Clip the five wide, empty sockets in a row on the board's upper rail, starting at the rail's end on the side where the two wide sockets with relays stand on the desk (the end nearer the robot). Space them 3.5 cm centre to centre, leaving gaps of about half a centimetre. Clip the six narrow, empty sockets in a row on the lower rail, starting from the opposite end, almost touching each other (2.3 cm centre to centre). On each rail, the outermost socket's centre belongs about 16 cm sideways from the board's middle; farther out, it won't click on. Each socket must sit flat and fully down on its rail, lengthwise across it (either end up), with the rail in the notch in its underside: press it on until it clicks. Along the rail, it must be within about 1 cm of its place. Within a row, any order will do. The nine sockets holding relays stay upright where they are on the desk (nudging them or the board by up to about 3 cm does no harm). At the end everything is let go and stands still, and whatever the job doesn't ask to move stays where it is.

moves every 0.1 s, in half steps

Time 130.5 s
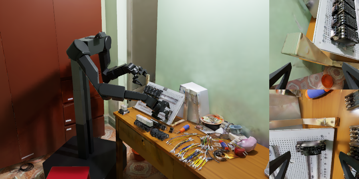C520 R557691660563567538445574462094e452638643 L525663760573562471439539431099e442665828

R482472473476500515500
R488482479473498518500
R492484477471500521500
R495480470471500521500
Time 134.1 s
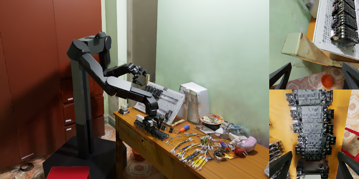C520 R534708632509598484419498442088e464626645 L525663760573562471439539431099e442665828

R505512496
R507506495
R509496495501502497491
R508490497501502497491
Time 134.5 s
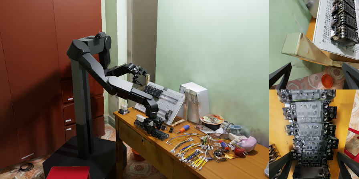C520 R533711631508599485418497443084e466626647 L525663760573562471439539431099e442665828

R510488498501502497495
R510488498
R511488500
R511486500
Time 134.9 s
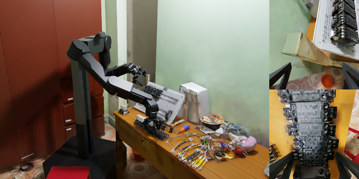C520 R534711631508599485418498443079e466626647 L525663760573562471439539431099e442665828

R510488498501500497476
R506492500501500497476
R502498499500500500486
R500500500500500500486
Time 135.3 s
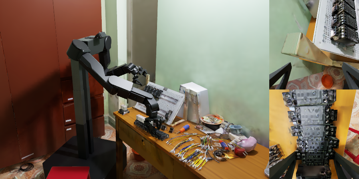C520 R535709631509599485418499443069e466625647 L525663760573562471439539431099e442665828

R499500498500500500486
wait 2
R500492500
R500482500
R501464504
R501448497
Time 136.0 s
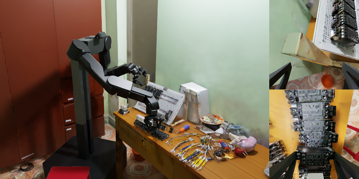C520 R534706633507599487417499444069e465624645 L525663760573562471439539431099e442665828

R502430495
R506420500497496497490
R517424517500492489490
R525432533506492483490
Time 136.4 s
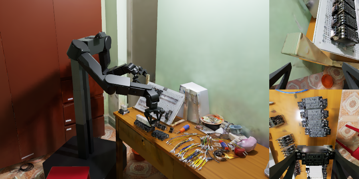C520 R535692634511599488417502444069e462621638 L525663760573562471439539431099e442665828

R528458554515492477490
R535476566521494471490
R519494546515496482490
R506514551518496485490
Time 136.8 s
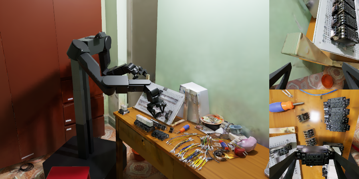C520 R542685642528596498421522443069e458623637 L525663760573562471439539431099e442665828

R516512560520496478490
R520506572526496471490
R516506573526494471490
R511510571526494471490
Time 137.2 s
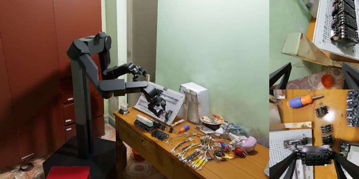C520 R547684651544589510427542446069e453631637 L525663760573562471439539431099e442665828

R506514564526494471490
R499518556526496473490
R495522551526496473490e453566528
R498524548525496474490e459562532
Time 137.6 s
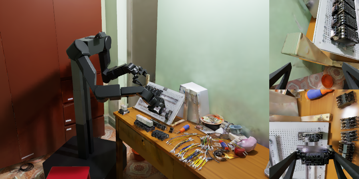C520 R550684662563572528443568454069e445642641 L525663760573562471439539431099e442665828

R499528545522498477490
R498526530513498489490
R500528517508500497490
R503530508
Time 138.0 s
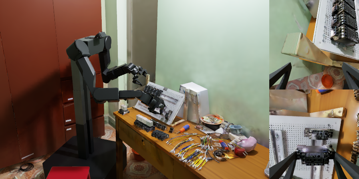C520 R552686667570563534452577458069e443647644 L525663760573562471439539431099e442665828

R503530509
R506528511503500501490
R501522508
R499520504
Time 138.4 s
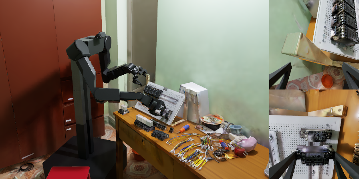C520 R553689668570562535451577459069e444648646 L525663760573562471439539431099e442665828

R501516504
R505516507
R506510506
R506506506
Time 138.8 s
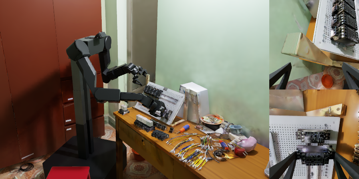C520 R553691668569563535451577460069e444648647 L525663760573562471439539431099e442665828

R506506504
R504506505
R502506506
R501504504
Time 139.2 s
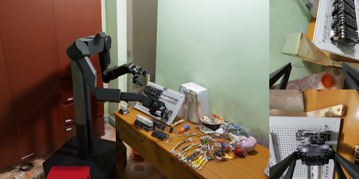C520 R554691668570563535451577460069e445647647 L525663760573562471439539431099e442665828

R501504504
R501502504
hold
hold
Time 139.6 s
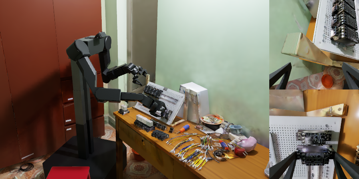C520 R554691669570562536451577460069e445647648 L525663760573562471439539431099e442665828

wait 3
R503502501
R505504502501500502490
R505504502
R505504502
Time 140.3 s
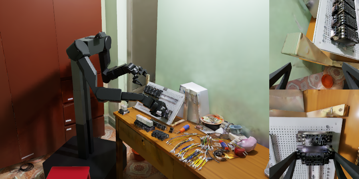C520 R555692669569563536450577461069e446647648 L525663760573562471439539431099e442665828

R505504502500502500490
R505506502
R504504505
R504502501
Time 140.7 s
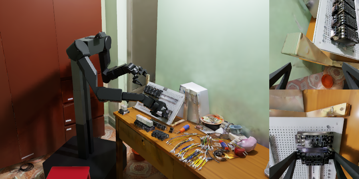C520 R556692670570563535450577461069e447647649 L525663760573562471439539431099e442665828

R504502501
hold
R503502501
R503504501
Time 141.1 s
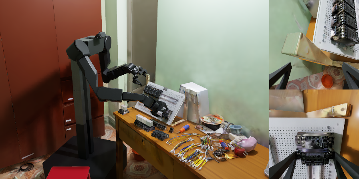C520 R557693670570563535450577461069e448647649 L525663760573562471439539431099e442665828

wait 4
R499500503
R499500504
R500500506
R501502508
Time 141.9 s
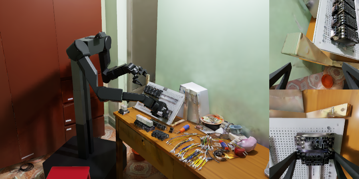C520 R557693670570563535450577461069e448647650 L525663760573562471439539431099e442665828

R501504508
R501506508
R501508508
R502508510
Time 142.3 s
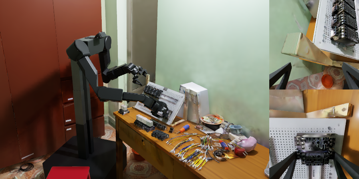C520 R557694670570562534450577461069e449647650 L525663760573562471439539431099e442665828

R502508510
R500508511
R499512509
R496514508
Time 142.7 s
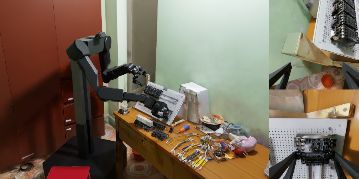C520 R558694671571562534450578461069e449647651 L525663760573562471439539431099e442665828

R496512508
R496510506
R496510506
R496510506
R496510506
R496510506
R496510506
R496510506
R496510506
R496510506
R496510506
R494510506
R496510506
R498508505
R499506503
R499506503501498504526
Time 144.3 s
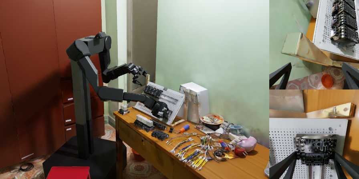C520 R558694671570562535450578461069e450647651 L525663760573562471439539431099e442665828

R497506503501500502526
R499504503501500502520
hold
hold
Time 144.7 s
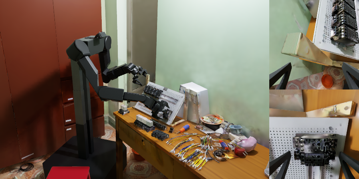C520 R558695671569563535450577461093e450646651 L525663760573562471439539431099e442665828

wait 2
R494494496
R488486491
R481470482
R473454472
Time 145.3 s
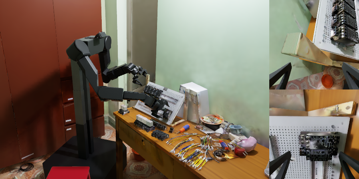C520 R557691670569564535450577460093e449646649 L525663760573562471439539431099e442665828

R468464454491502505500
R467478450484504514500
R480488450477504519500
R492490454471502521500
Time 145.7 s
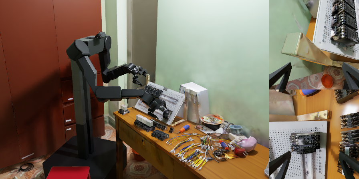C520 R551690663561574527440566456093e446644644 L525663760573562471439539431099e442665828

R500486447470504522500
R495494440470504524500
R481512430471506525494
R471524421470508528494
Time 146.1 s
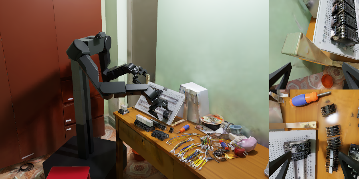C520 R549689653547588508429543444090e454635642 L525663760573562471439539431099e442665828

R465526417470508528500
R465522415471508525500
R475514437481506518500
R472518436481506518500
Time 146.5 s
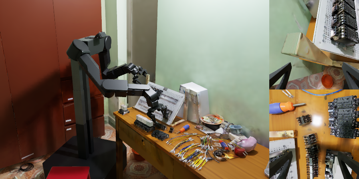C520 R545693643534594494422524442087e458630641 L525663760573562471439539431099e442665828

R469520433479506518500
R470520434481506518500
R473520444484506514500
R477518453487504511500
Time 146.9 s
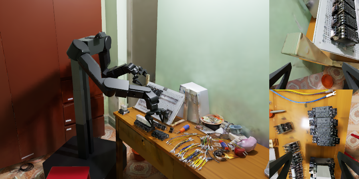C520 R539698632522595480419507442087e460627641 L525663760573562471439539431099e442665828

R483516464491504510500
R487512471492504507500
R492504479493502505500
R501506496
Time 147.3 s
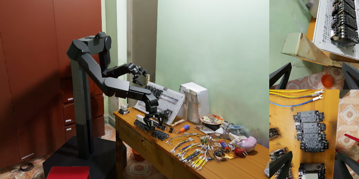C520 R536700627517595475418500443087e460626641 L525663760573562471439539431099e442665828

R502510499
R499514498
R499516496
R495520498
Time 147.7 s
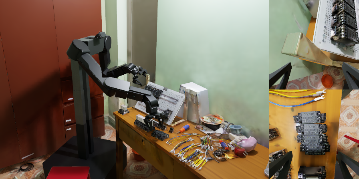C520 R537702626518595474418500442087e461627642 L525663760573562471439539431099e442665828

R494516500
R494510502
R496508501
R496508501
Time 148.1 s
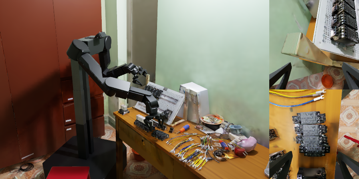C520 R537703626517595474418499443087e462627643 L525663760573562471439539431099e442665828

R497506503
R499504503
hold
hold
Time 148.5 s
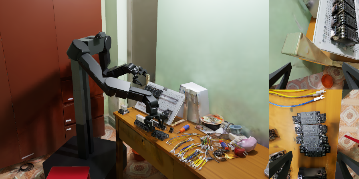C520 R537703626518595474418500443087e462627643 L525663760573562471439539431099e442665828

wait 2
R498508501
R498514501
R498522501
R496530501
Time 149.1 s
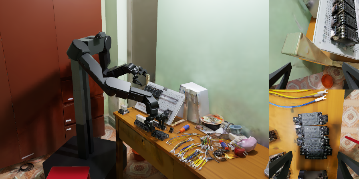C520 R538705626519595474418500442087e463627644 L525663760573562471439539431099e442665828

R492528503
R490524502
R492518501501502504491
R492514501501502504491
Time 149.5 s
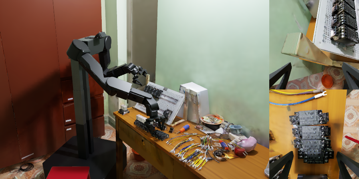C520 R538707625518595474418500443084e464628646 L525663760573562471439539431099e442665828

R494508502501500502495
hold
hold
R496502499
R496502499500500500476
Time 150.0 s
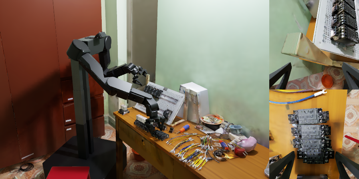C520 R538708626517595474418499443074e464628647 L525663760573562471439539431099e442665828

R498502501500500500476
R499502503500500500486
R498502501500500500486
R498502501500500500486
hold
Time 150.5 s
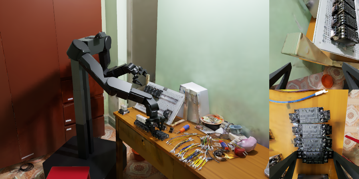C520 R538708626517595474418499443069e464628647 L525663760573562471439539431099e442665828

hold
R498492501
R496484501
R499460503
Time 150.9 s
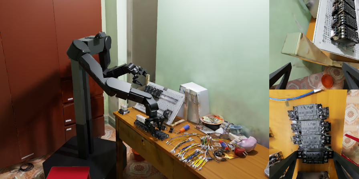C520 R536707627516596475417499444069e462628645 L525663760573562471439539431099e442665828

R503440501
R514424520504494488490
R523418540511492477490
R529422562518492468490
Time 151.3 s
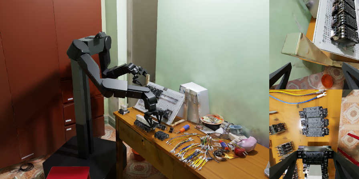C520 R537695632523595480418508443069e456628638 L525663760573562471439539431099e442665828

R525432574524494466490
R522440577524494466490
R522442573523494464490
R521452569523496464490
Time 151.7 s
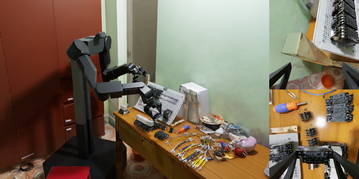C520 R539687645542591495423532444069e449634636 L525663760573562471439539431099e442665828

R518466568524496466490
R520482572524496468490
R521492575524498468490
R522502584526496467490
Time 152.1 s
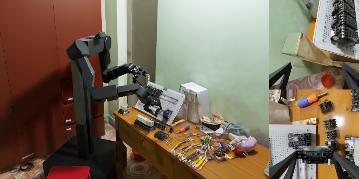C520 R543684659563577511437560451069e440646641 L525663760573562471439539431099e442665828

R517508577525496470490
R509508543515500484490
R511506530512500487490
R523498528511500483490
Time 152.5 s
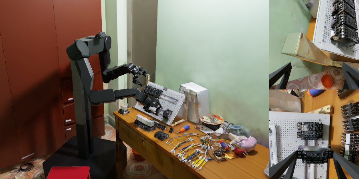C520 R545686668573565521448573456069e435653648 L525663760573562471439539431099e442665828

R518506527510502488490e498524535
R513522523508500497490e505516532
R517522511
R521514499
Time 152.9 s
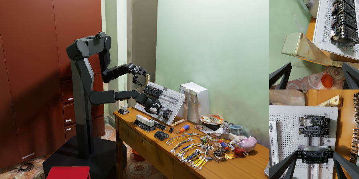C520 R546689673575561525451577460069e435656652 L525663760573562471439539431099e442665828

R522506496499504498490
R523502498
R523498500
R521496499
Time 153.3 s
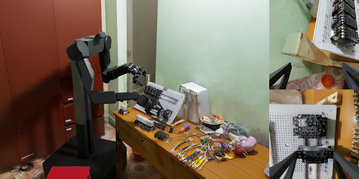C520 R547692674575561524450577461069e436657654 L525663760573562471439539431099e442665828

R522490496
R524486496
R526486495
R524484496
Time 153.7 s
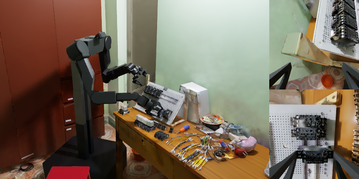C520 R548693674575561524450577461069e437657654 L525663760573562471439539431099e442665828

R519484495
R518482496
R518482496
R518482496
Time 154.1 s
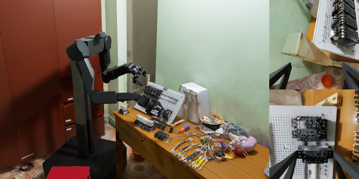C520 R549693674575561524450577461069e437656654 L525663760573562471439539431099e442665828

R516484498
R508492499
hold
hold
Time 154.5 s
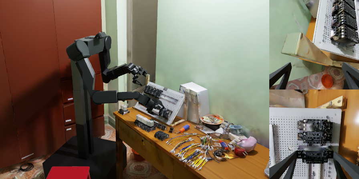C520 R551691674576560523451577460069e439656654 L525663760573562471439539431099e442665828

hold
R502500495
R504500494
R506500494
R506496494
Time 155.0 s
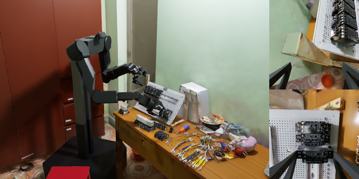C520 R551692673576561523450577460069e439656654 L525663760573562471439539431099e442665828

R506496494
R507498495
R506500498
R505500502
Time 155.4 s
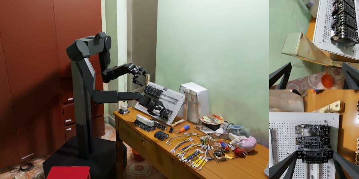C520 R552692672576561523450577460069e440655654 L525663760573562471439539431099e442665828

R504500505
R506498506
R506496504
R503498503
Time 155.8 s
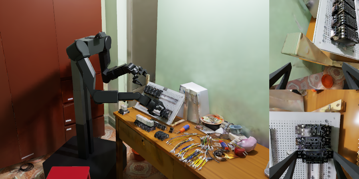C520 R552692672576561523450577461069e440655654 L525663760573562471439539431099e442665828

R501498504
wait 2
R501498504503500501490
R502498506
R502496506
R501498504
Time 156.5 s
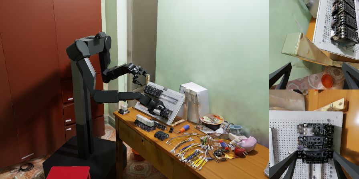C520 R553692673576560523450578461069e441655655 L525663760573562471439539431099e442665828

R501502502
R501502504
R500504506
R501504508
R501506508
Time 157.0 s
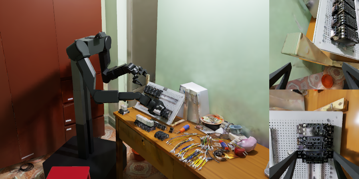C520 R553692673576561523450577461069e441655655 L525663760573562471439539431099e442665828

R501506508
R502506510
R502506510
R502508510
